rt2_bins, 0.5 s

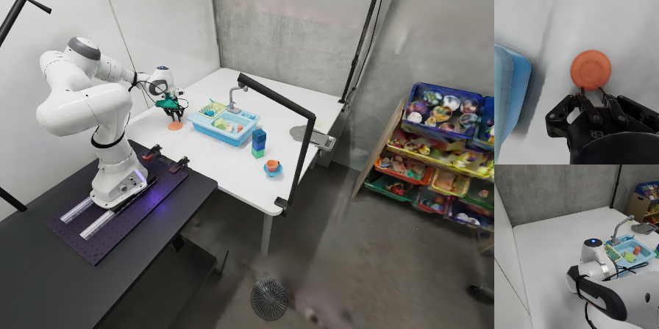R 560 312 23, 0 0 -100, -39 92 0, 37. Camera -265 -733 848, 60 36 -71, 51 -86 -1

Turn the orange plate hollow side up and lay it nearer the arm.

0 110 121 125 128 129 139 144
